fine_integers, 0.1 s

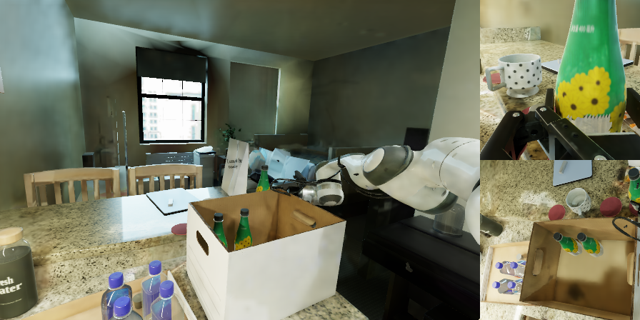R 816 -109 205, 52 85 0, 85 -52 0, 72. Camera -7 479 549, 86 -48 -19, -48 -87 4
81570,-10918,20478,-16033,-8972,-16011,7161

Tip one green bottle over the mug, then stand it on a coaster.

81290,-11052,20357,-16054,-8921,-15959,8220
